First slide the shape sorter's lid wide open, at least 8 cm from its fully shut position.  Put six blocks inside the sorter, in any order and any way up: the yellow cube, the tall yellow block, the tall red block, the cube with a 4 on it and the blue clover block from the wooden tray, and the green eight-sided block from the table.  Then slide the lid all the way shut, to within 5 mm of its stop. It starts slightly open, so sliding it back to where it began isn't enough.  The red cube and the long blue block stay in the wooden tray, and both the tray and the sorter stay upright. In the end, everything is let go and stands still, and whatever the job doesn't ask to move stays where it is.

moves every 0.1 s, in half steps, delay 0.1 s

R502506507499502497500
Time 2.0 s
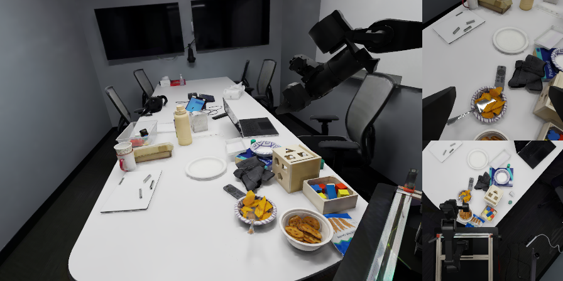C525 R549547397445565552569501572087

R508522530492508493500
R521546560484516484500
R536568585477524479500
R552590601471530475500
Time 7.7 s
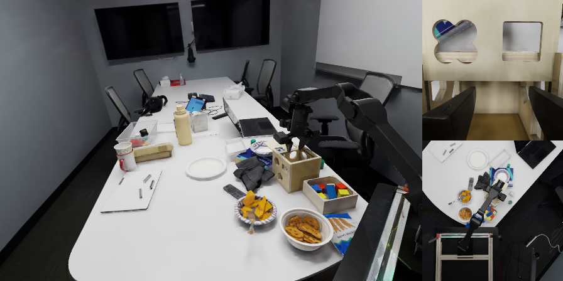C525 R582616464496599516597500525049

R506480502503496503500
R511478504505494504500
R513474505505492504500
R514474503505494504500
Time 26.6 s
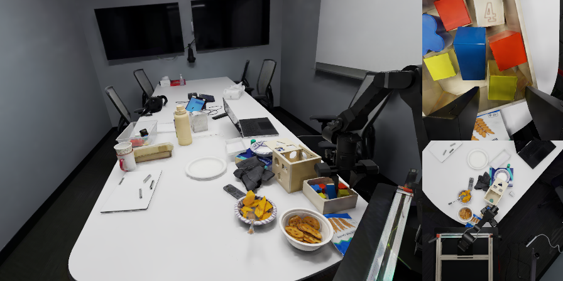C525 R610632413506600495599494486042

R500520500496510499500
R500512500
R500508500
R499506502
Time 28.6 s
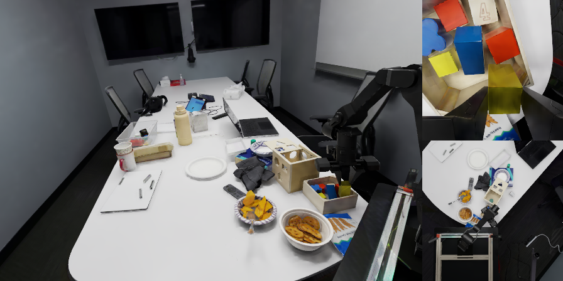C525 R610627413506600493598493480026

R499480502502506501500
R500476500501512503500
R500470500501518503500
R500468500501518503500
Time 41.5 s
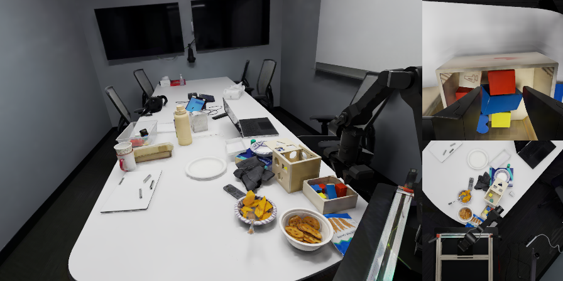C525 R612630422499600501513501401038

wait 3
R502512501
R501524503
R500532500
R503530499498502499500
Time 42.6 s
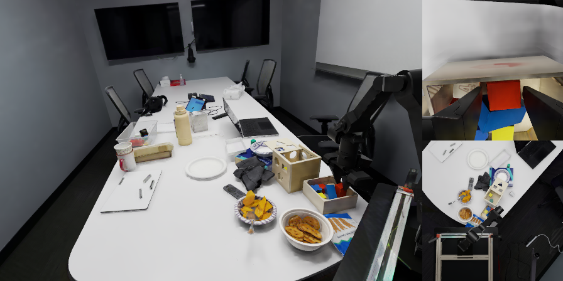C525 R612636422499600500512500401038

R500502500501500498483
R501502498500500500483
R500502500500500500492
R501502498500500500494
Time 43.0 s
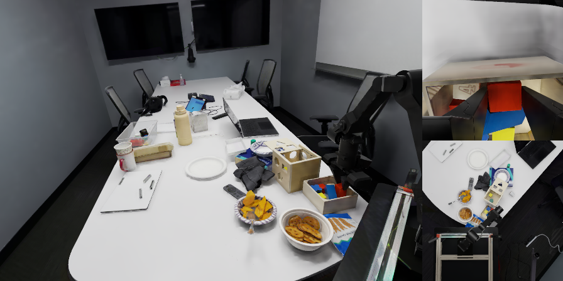C525 R612637422499600501512501401028

R501502498500500500494
R501502498498500499494
R502488501500500500504
R500478500
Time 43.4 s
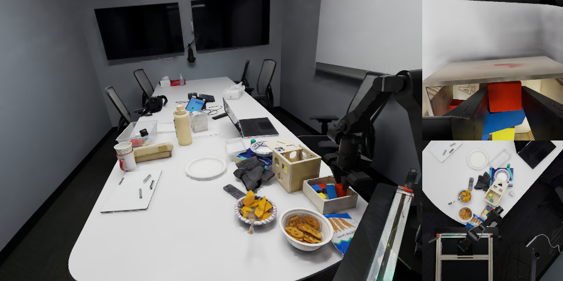C525 R612637422499600500512500401028

R500470500
R501466503
R499466502
R501468503
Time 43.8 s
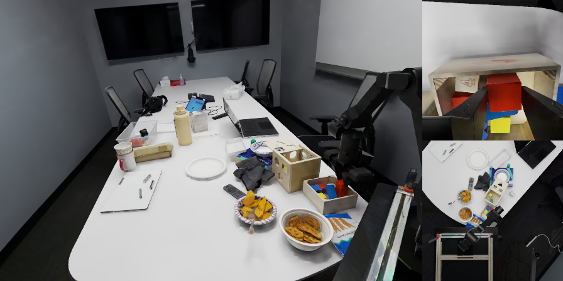C525 R612631421499600500512500401028

R499468502
R501468503
R501480503
R499480502
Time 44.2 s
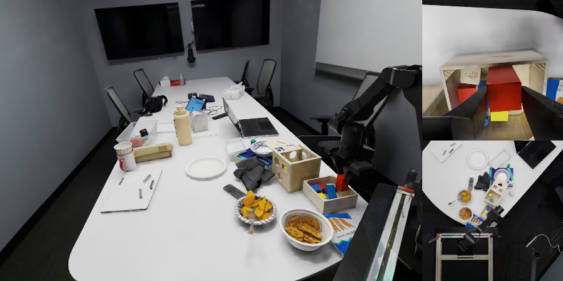C525 R612626421499600500512500401028

R499474504
R498466506
R499470504
R495472507
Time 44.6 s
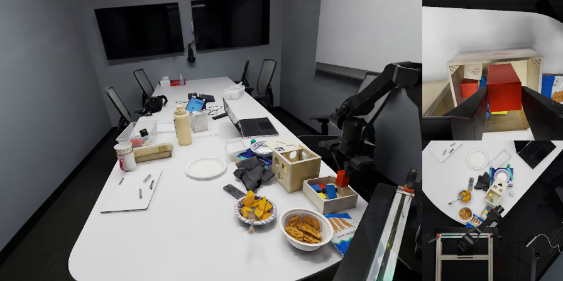C525 R612621422499600500512500401028

R494472513
R493470514
R491472514
R492472512
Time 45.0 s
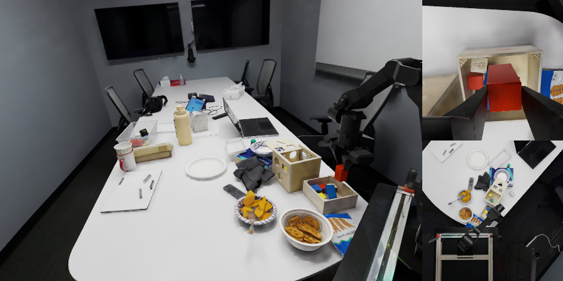C525 R611616424499600500512500401028

R492472512
R491472514
R491470514
R495480509
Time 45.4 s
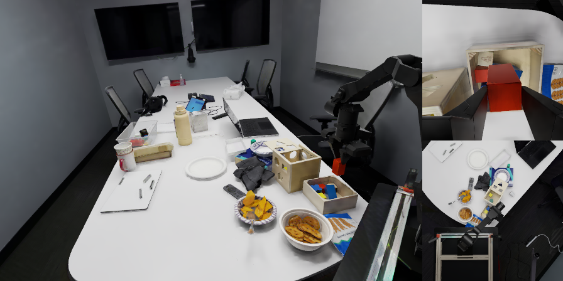C525 R609610426499600500512500401028

R495482509
R494478511
R491472514
R491472514
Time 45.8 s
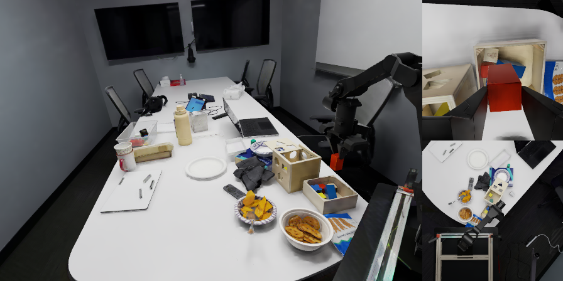C525 R608606428499600501512501401028

R494472513
R493472514
R492470512
R493480508
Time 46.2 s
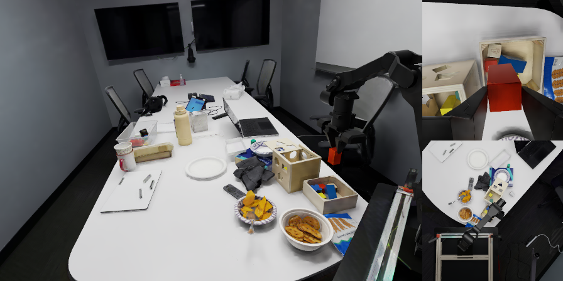C525 R606601430499600500512500401028

R498490506
hold
hold
hold
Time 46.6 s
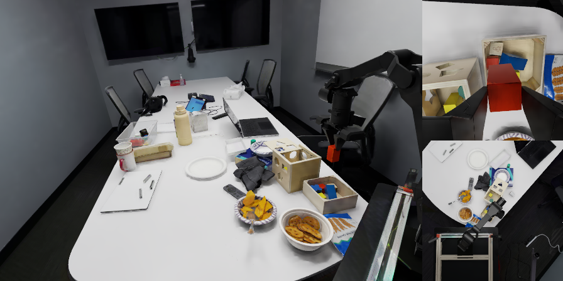C525 R606599431499600500512500401028

hold
R497496509
R486496529504496499500
R470494557510494497500
R456494578512492496500
R447494585514492496500
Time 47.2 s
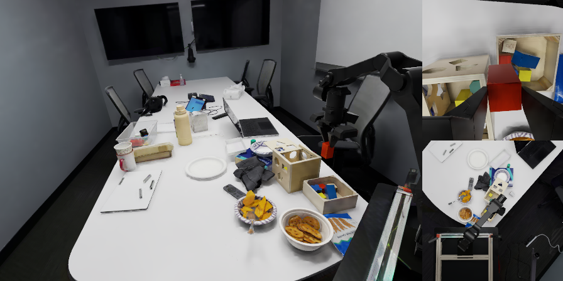C525 R602599439500600504515504401028

R442498581513490498500
R442500571511492498500
R452502553510494497500
R468502531507496498500
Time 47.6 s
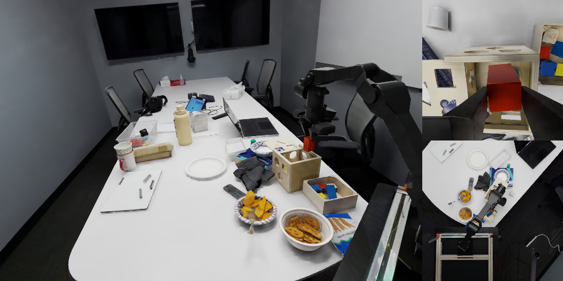C525 R591599454502599513521512403028

R489500513
hold
hold
hold
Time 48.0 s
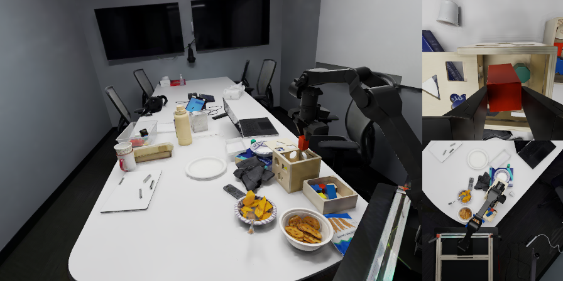C525 R588599457502599515522514403028

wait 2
R500512500498500499500
R499526502496500501500
R501532503496500501500
R499530502496500499500
R497528501496500499500
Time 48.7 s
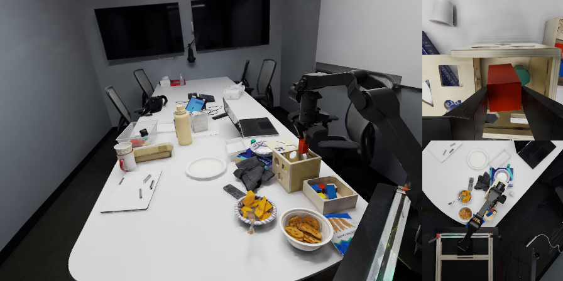C525 R588604457503599512522511403027

R497530501494500500500
R499528504
R501528504496500499500
R499518502
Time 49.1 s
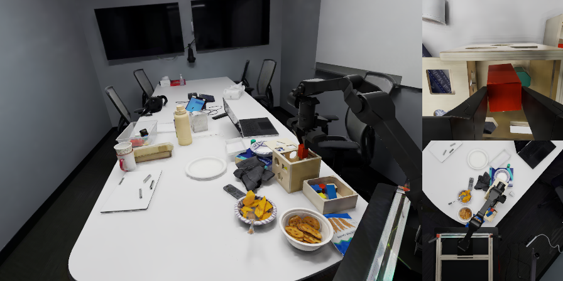C525 R588610457504600509522508403027

R499518502
R500524500
R500530500
R500530500497500501500
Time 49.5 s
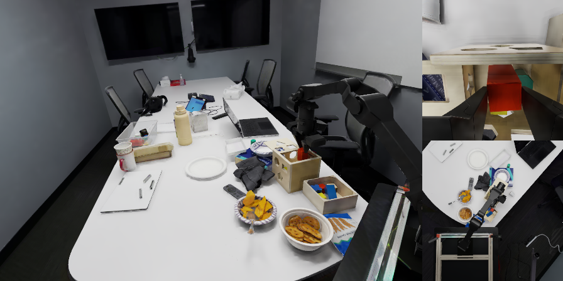C525 R588614457504600508522507403027

R499530502
R499530502
R499530502498500499500
R500528500
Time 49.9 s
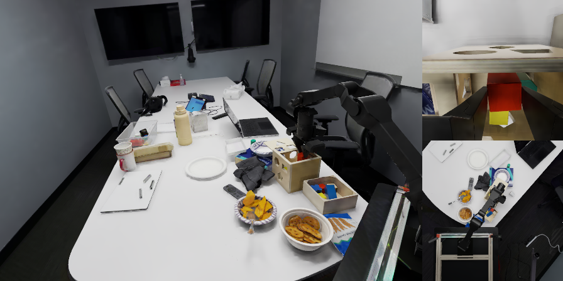C525 R588620457504600507522506403027

R497526501
R497528501
R499530502498500499500
R500532500
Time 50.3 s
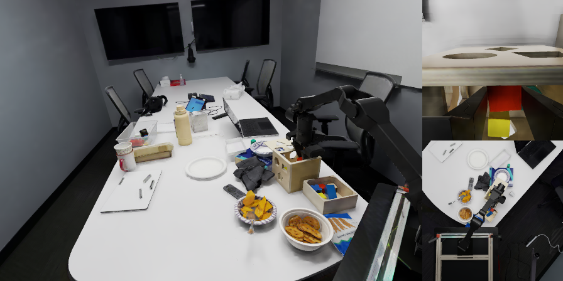C525 R588626457504600506522505403027

R498520499
R498510499
R500508500
R500506500
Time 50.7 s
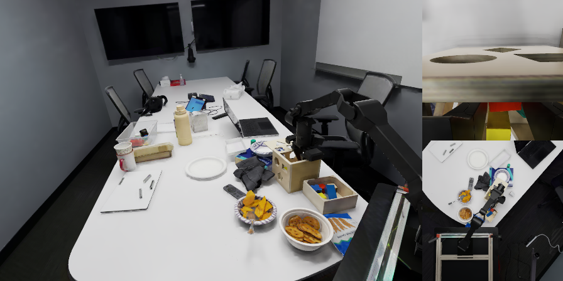C525 R588629457504600506522505403027

R500506500
R500504500500500500514
R500500500500500500511
R499500502500500500507
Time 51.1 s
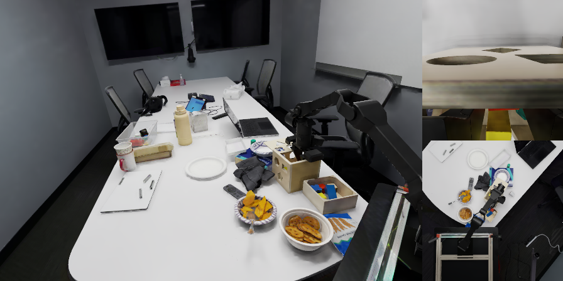C525 R588630457504600505522504403037

hold
hold
hold
hold
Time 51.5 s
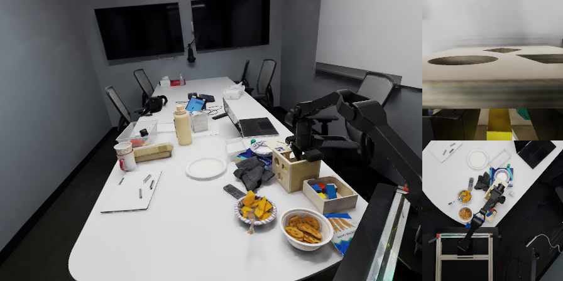C525 R588630458504600505522504403038

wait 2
R501488498
R501476498
R501470498500498500500
R499466502
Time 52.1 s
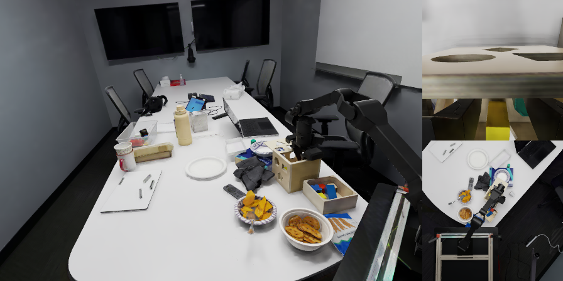C525 R588628457504600505522504403038

R500468500502496501500
R500470500
R501472496505484498513
R501472492508470496513
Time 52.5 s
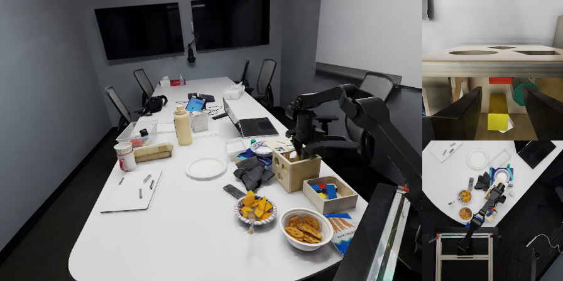C525 R588622457504600506525505403042

R502476488508462494505
R501476490510462495500
R501478490510462495500
R501480490510462497500
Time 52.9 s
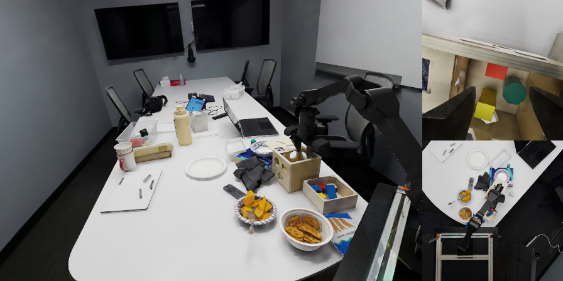C525 R589617455504599514548510413050

R501480490510462497500
R501478490510464495500
R501478490510464495500
R501478490510462495500
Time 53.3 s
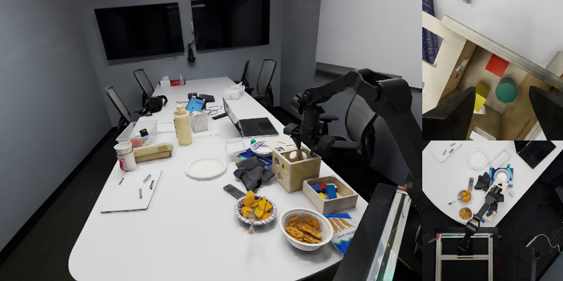C525 R589613453502598521569514429050

R501480490510462495500
R501480490510464495500
R502478488508464496500
R501478490508462496500
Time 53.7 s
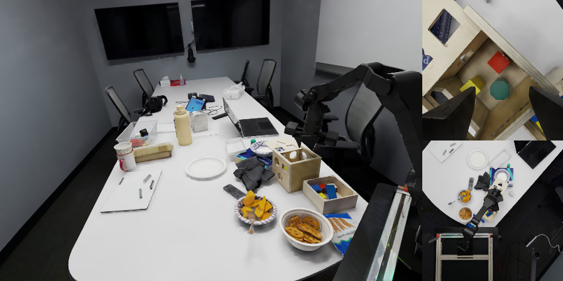C525 R589609451499596528585516450050

R501478490510462497500
R500480487510462495500
R500478487510464495500
R501478490510464495500
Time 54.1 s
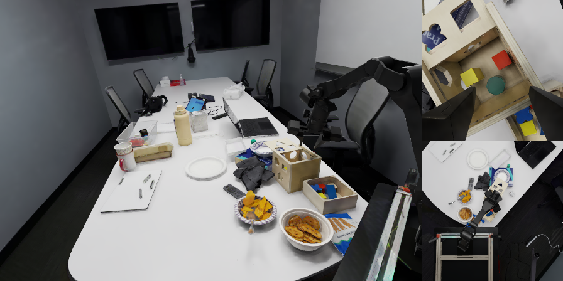C525 R590604449493594532596516476050

R501478490510462495500
R501478490510462495500
R500478487510462497500
R502480488510464497500
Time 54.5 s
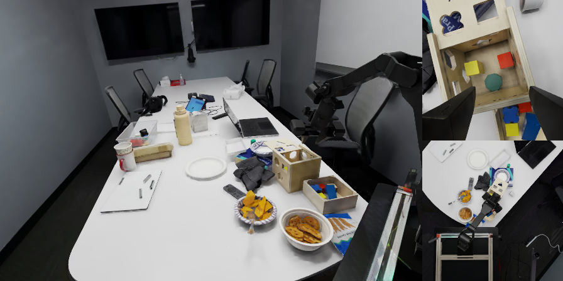C525 R590600447486592536599514502050

R500478489510462495500
R500478489510462495500
R500480489508466496500
R501482490508472496500
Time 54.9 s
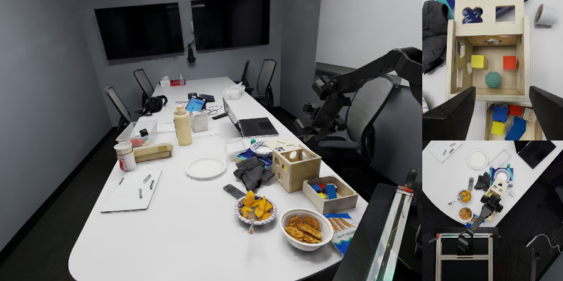C525 R590596445478590537595511529050

R502490494503484497500
hold
hold
hold
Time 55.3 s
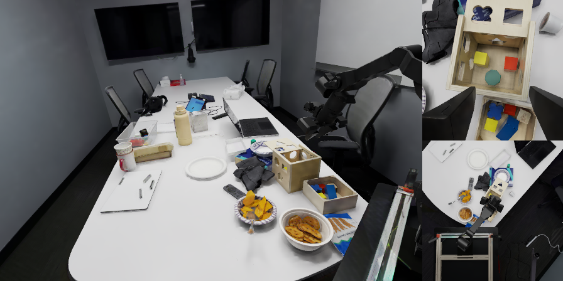C525 R590594444476590537592509538050

hold
R501508498502496501500
R501528490503486499500
R502552477504476495500
R504570463505464491500
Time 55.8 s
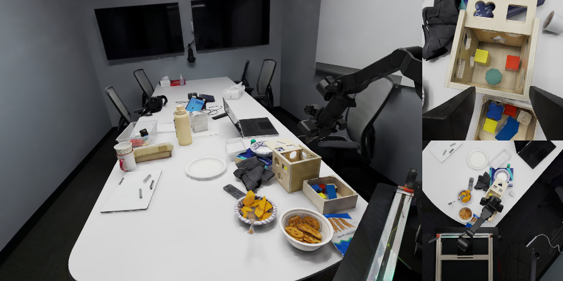C525 R590598442474589537590508543050

R506580453508458490500
R505578449510458491500
R504568446509462493500
R504554453508468494500
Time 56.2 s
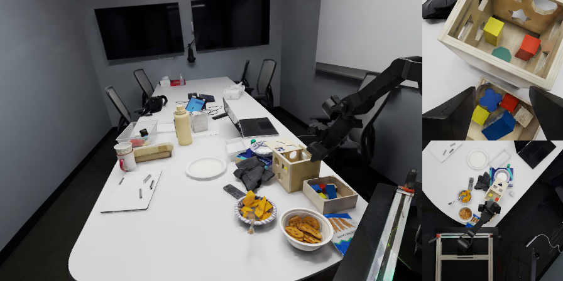C525 R592613433469589533575501566050

R502532469505480498500
R500512487503492499500
hold
hold
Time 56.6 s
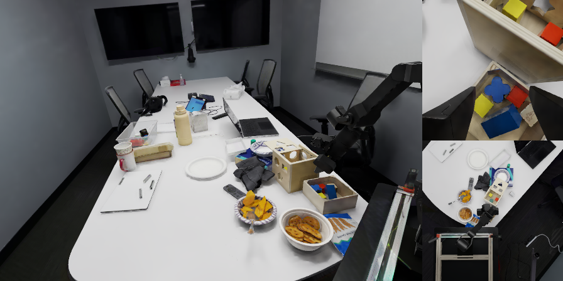C525 R592618428467589532566497575050

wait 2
R501528503
R503576503498504499500
R504588501498506499500
R503550499
